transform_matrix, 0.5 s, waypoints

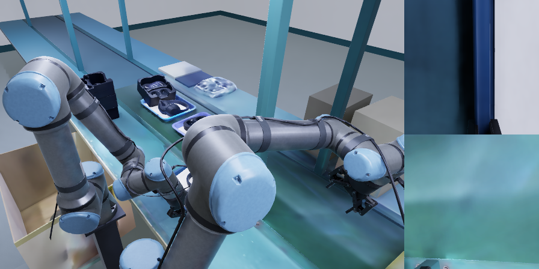R 594 -415 223, 5 37 -93, -13 -92 -38, 87. L 271 -26 40, 37 5 -93, 92 12 38, 11. Camera -140 -644 905, 51 65 -56, 79 -62 0
right matrix: 0.991 -0.127 0.045 0.594 -0.134 -0.918 0.374 -0.415 -0.006 -0.376 -0.926 0.223; gripper: 0.087
left matrix: -0.128 0.918 0.375 0.271 0.992 0.120 0.046 -0.026 -0.003 0.377 -0.926 0.040; gripper: 0.011

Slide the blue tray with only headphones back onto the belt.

right matrix: 0.990 -0.129 0.047 0.594 -0.138 -0.917 0.374 -0.415 -0.005 -0.377 -0.926 0.223; gripper: 0.088
left matrix: -0.120 0.920 0.374 0.282 0.993 0.111 0.045 -0.026 0.000 0.377 -0.926 0.044; gripper: 0.000
